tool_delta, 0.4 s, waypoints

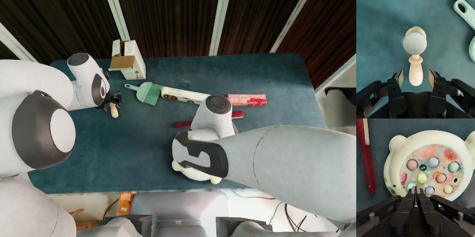R 49 781 238, -14 99 -3, 27 1 -96, 1. L -334 820 437, 0 100 -1, 95 0 32, 49. Camera 875, -2 91 41, 100 2 0

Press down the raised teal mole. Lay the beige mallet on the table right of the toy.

R493492509499501500499 L500500522499500500501
